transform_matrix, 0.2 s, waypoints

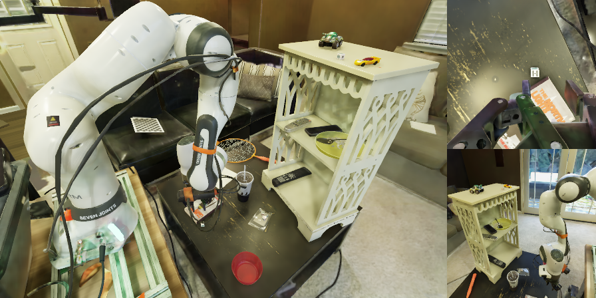R 296 92 152, 1 -7 -100, -92 40 -4, 40. Camera 83 -496 912, 41 70 -59, 86 -51 -2
matrix: -0.399 -0.917 0.013 0.296 -0.915 0.397 -0.070 0.092 0.059 -0.040 -0.997 0.152; gripper: 0.040

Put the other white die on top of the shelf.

matrix: -0.393 -0.920 -0.002 0.310 -0.920 0.393 0.003 0.101 -0.002 0.003 -1.000 0.084
